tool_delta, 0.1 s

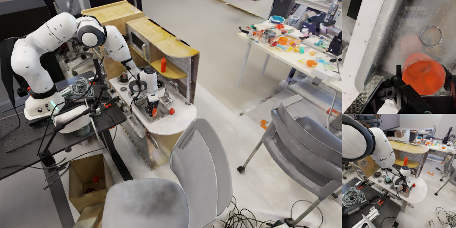R -129 1116 1093, 0 100 -2, 50 2 86, 58. Camera 1118, 0 72 69, 100 0 0

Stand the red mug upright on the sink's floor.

R495512540498498496460
